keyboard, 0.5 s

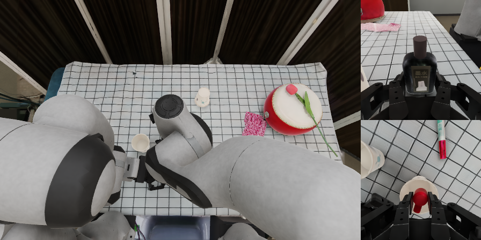R -18 743 194, 1 100 0, 87 -1 49, 24. L -28 816 69, 90 43 -9, -10 0 -99, 46. Camera 853, 1 94 35, 100 -1 0

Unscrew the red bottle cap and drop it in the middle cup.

R> x24 L> x40
